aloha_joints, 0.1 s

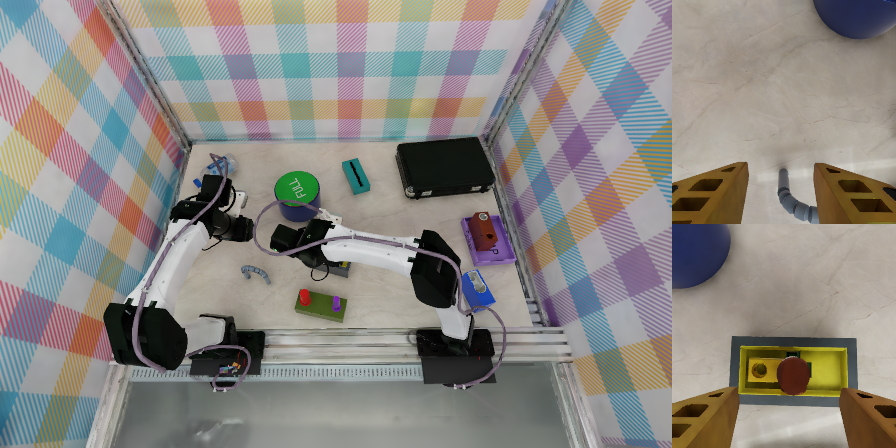R joints 68 114 97 -67 32 82, 234 34 136, 52 -13 -85, -28 -96 -2, 57. L joints -7 70 60 -58 0 0, 271 273 168, 37 -5 -93, -12 -99 1, 37. Camera -172 1 967, 50 1 -87, -1 -100 -1
[-0.125, 1.213, 1.041, -1.006, 0.002, -0.001, 0.40, 1.183, 1.997, 1.692, -1.166, 0.557, 1.436, 0.61]

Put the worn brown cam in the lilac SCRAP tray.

[-0.125, 1.213, 1.041, -1.006, 0.002, -0.001, 0.40, 1.189, 2.001, 1.677, -1.156, 0.623, 1.445, 0.62]
